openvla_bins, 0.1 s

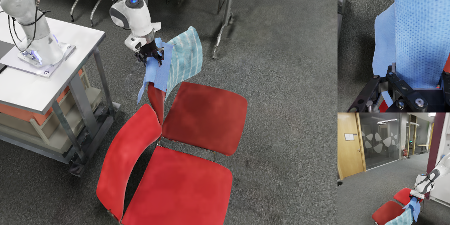R -74 -228 1298, 17 55 82, 98 -5 -17, 61. Camera 1705, 0 -60 -80

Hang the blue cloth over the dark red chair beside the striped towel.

128 129 130 127 131 130 68
